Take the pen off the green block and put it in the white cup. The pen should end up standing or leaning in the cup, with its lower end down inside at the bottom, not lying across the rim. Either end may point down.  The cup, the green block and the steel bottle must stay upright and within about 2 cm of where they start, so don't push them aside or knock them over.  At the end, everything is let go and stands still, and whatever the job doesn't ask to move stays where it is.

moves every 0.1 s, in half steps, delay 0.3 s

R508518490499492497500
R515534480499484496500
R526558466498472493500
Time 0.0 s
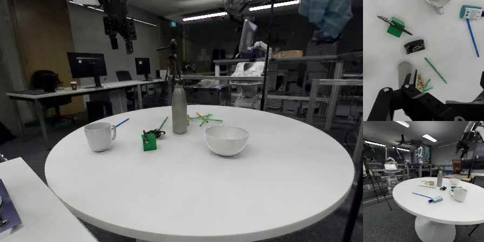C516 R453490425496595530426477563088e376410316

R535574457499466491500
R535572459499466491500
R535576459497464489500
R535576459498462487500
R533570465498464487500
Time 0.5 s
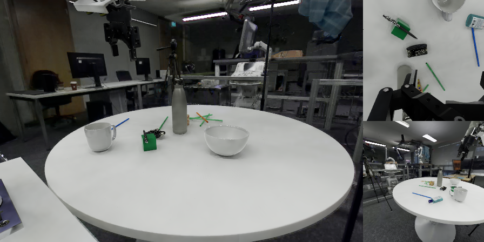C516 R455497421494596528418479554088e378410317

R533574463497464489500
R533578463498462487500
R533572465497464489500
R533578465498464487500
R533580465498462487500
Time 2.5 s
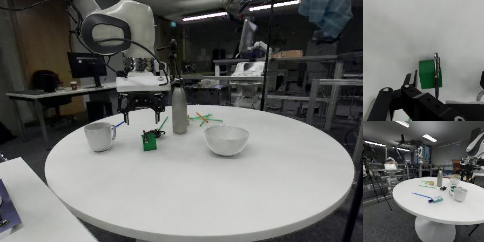C516 R470549401493598516402496479088e399410341

R515518507502490494500
R515518507502492494500
R515512507502494494500
R515508507501496496500
R515502507
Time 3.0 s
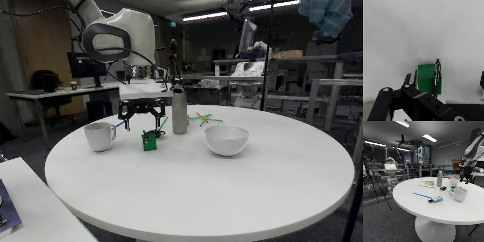C516 R470554401493599516404498473088e401411345

R514498509
R512498508
R512498508
R511498506
R507500504
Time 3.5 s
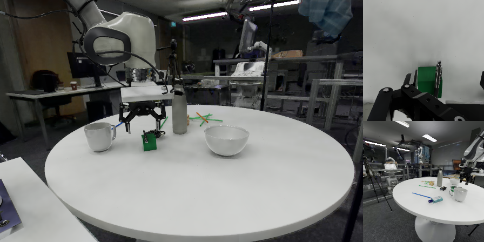C516 R471555401494599515404498471088e402412347

R504500501
hold
hold
hold
hold
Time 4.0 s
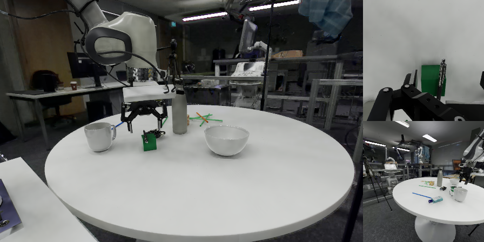C516 R472555402495599516404499471088e402412348

R497516508500500500460
R497530514500502500460
R496538518500502500460
R497534516498500499466
R499532515498500499477
R499528515500500500487
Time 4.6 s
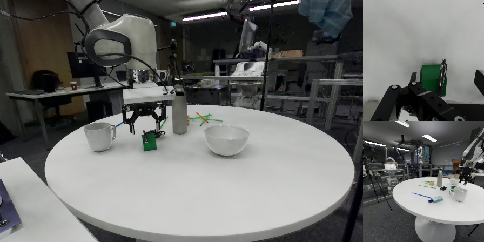C516 R472556403495598517404500472071e403412349

R499524515
R498522512
R498522512
R499520510
R499520510
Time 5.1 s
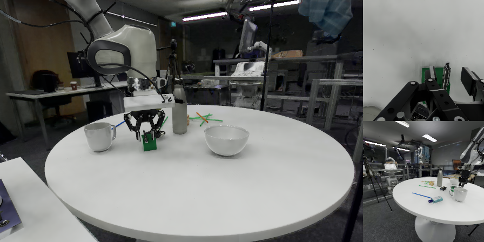C516 R471562405495598517404500472042e405415355

R499516508
R500510506
R499506504
R499502504
hold
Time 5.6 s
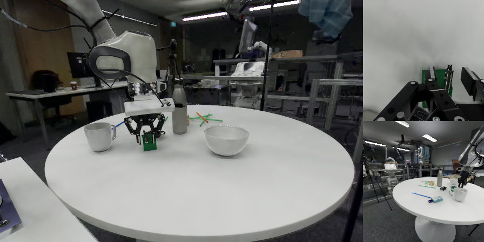C516 R471565406495599516404500472042e406416359

hold
hold
hold
hold
hold
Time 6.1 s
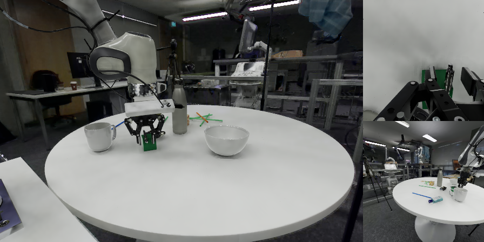C516 R471566406495599516404500472042e406416359

hold
hold
hold
R500498500500500500460
R500498500500500500460
R500498500500500500461
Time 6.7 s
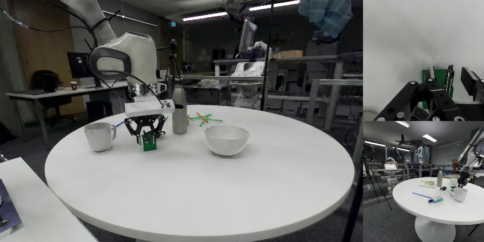C516 R471566406495598517404500472042e407416359

R500498500500500500471
R500498500500500500481
R500500500500500500488
R500500500500500500488
R500500500500500500488
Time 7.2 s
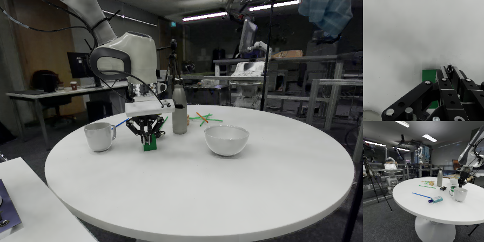C516 R471566406495598517404500472012e407416359

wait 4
R498480499494500498490
R499462497489500496490
R492430497473500491490
R484406499465502491490
R469390498457504490490
R464382494455506489490
R461382489454508487490
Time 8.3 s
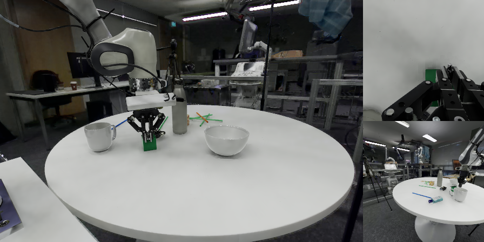C516 R472562406498600509405501470012e405415356

R461388485452508486490
R457394484451508484490
R452398486449506483490
R447404489447504480490
R444408490447504480490
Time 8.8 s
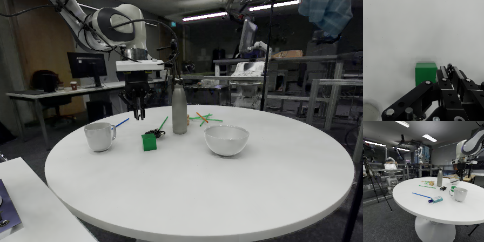C516 R466542407505598482405499470012e398411345

R441414489446504478490
R438418490446504478490
R433430493446504478490
R432440496447504476490
R456460498460504480490
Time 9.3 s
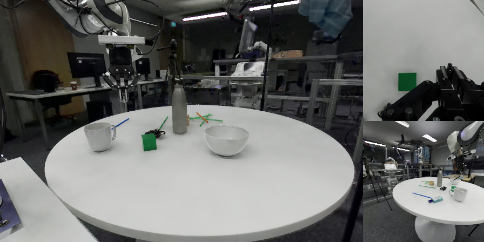C516 R453526406512588453405497470012e394410345

R458474499460502480490
R461482498462504481490
R459484497464504482490
R472486501472502482490
R477494501476502484490
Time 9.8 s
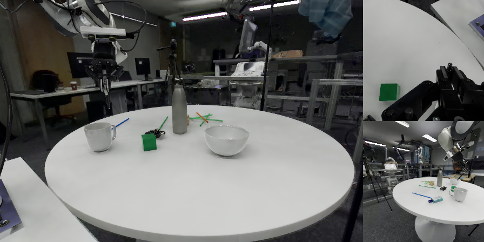C516 R440517406518572433404496471012e391411352

R481498500478504484490
R484500497480504485490
R485502499482504485490
R485500499483504488490
R485500499483504488490
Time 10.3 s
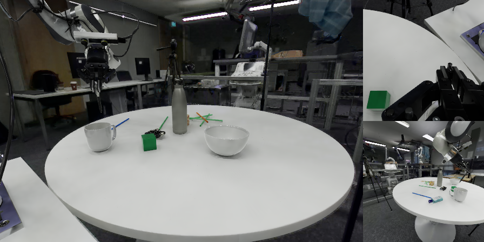C516 R433518406521561424405497470012e390414360

R485498501485504489490
R483498501485504489490
R485496501487504489490
R489494501491504489490
R494492500493506489490
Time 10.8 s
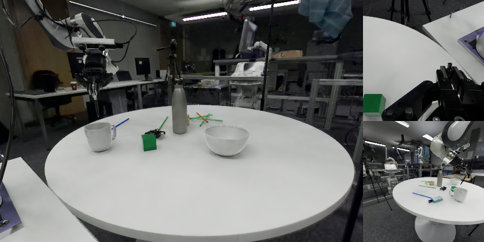C516 R430520406523554419405497470012e389416365

R496490499495506490490
R497488497494506492490
R497488497494506492490
R496492499496504494490
R497496501
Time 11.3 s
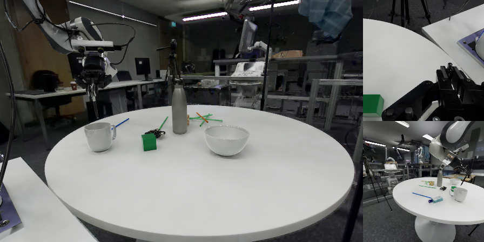C516 R429520406524552418405498470012e389417368

hold
hold
hold
hold
hold
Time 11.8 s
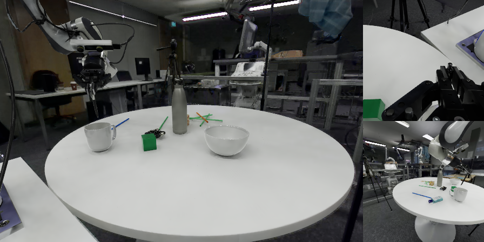C516 R429519406524550417404500472012e389417369

hold
R499530502
R498560506
R499582508
R501598511
R501600511
R501590511
R501576511
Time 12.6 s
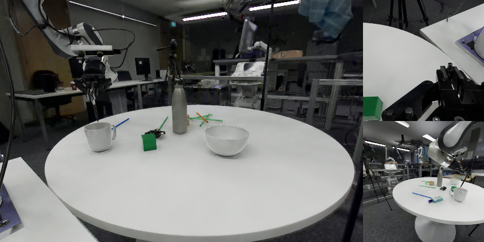C516 R428527407524549416404499473012e389420373

R501554511
R500544513
R500538513
R501536511506498500490
R501536511
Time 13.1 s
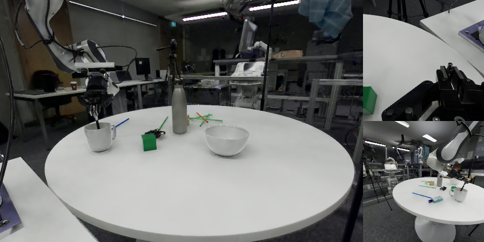C516 R428538407524548415404499473012e389424380

R499534508
R499534508
R499534510
R499532510
R499526508
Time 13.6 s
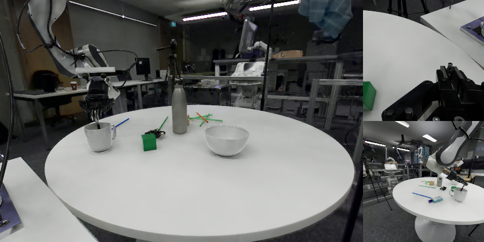C516 R428543408524548416404500472012e389426383

R499520508
R498516506
R498512506
R498512506
R498512506
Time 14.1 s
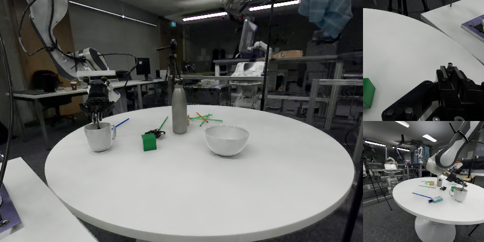C516 R428545408525548416404500472012e389428384

R499510504
R500508500
R501506498
R501504496
R501502496
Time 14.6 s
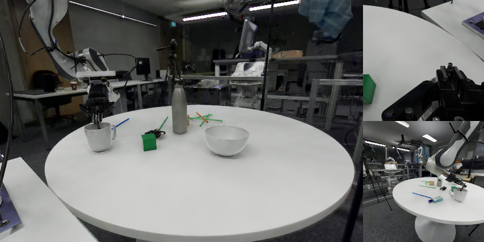C516 R427546409525549417404500472012e389428384

R499500496
R499500496
hold
hold
hold
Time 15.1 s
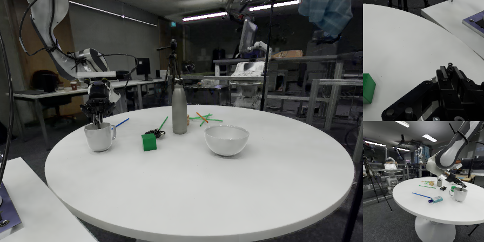C516 R428547409524550417404500472012e390428384

hold
R500496500500500500518
R500496500500500500518
R500496500500500500518
R500496500500500500510
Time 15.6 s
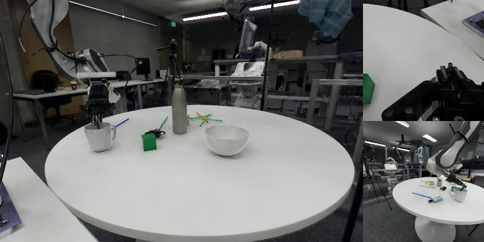C516 R428547409524550417404500472012e390428384

hold
hold
hold
hold
hold
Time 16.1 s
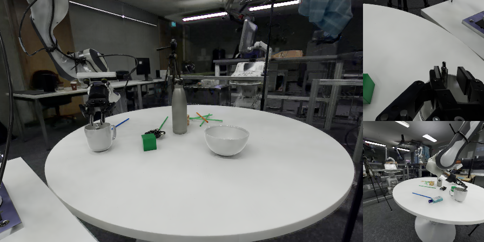C516 R428547409524550417404500472030e390428384

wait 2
R501460498500500500531
R501420498500500500531
R501378498498500499540
R501350498500500500540
R502384501499498502537
R505426504499496502527
R506468502497494501518
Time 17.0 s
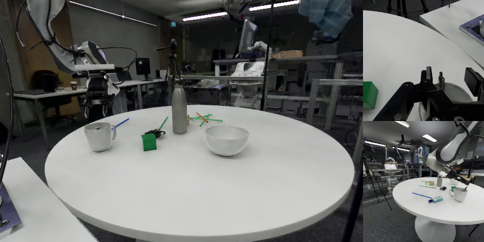C516 R427537409523550416404501474056e390424380

R506492500493494502508
R507500498491494501500
R507500498491494501500
R508500503494494500500
R505500504496496501500
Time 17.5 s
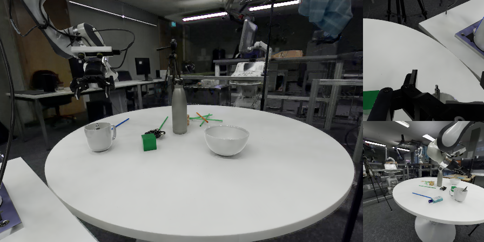C516 R427525409522552418403501475088e389419372

R504500506
R503498505
R502496507
R502496507
R503498505
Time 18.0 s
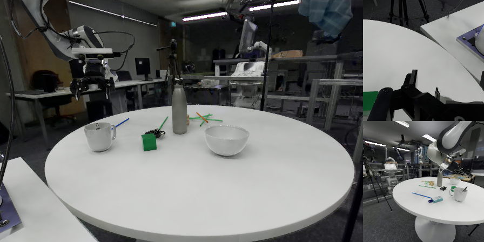C516 R427526408524550417404500472088e389420373

hold
hold
hold
hold
hold
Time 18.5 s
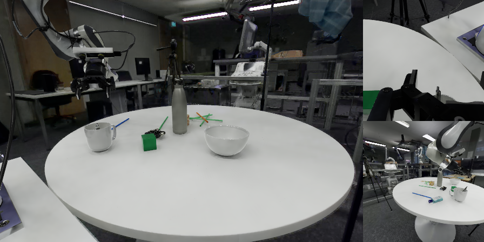C516 R427525409524550417404500472088e389420374

hold
hold
hold
hold
hold
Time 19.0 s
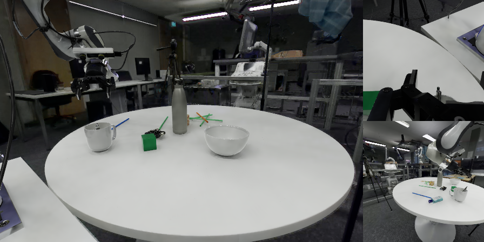C516 R428525409524550417404500472088e389420374

hold
hold
hold
hold
hold
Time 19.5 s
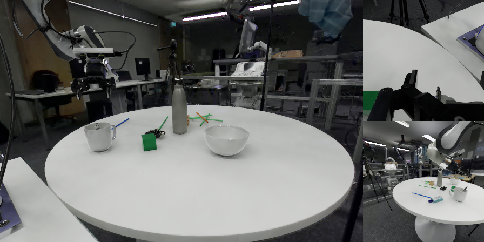C516 R428525409524550417404500472088e389420374

done
